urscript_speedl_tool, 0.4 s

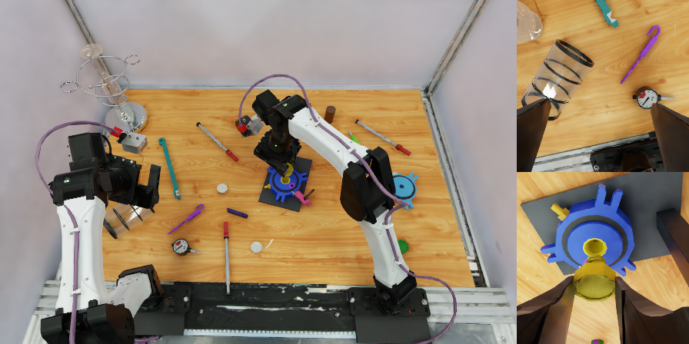R 58 856 513, -13 99 8, 53 0 85, 38. L -311 757 387, 16 82 55, 96 -1 -27, 93. Camera 962, -2 86 50, 100 2 0

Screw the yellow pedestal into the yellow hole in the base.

speedl(in_tool([-0.010, -0.003, 0.029, 0.01, -0.01, 0.00]), a=5) # right
rq_move(255) # right
speedl(in_tool([0.000, 0.000, 0.000, 0.00, 0.00, 0.00]), a=5) # left
rq_move(0) # left
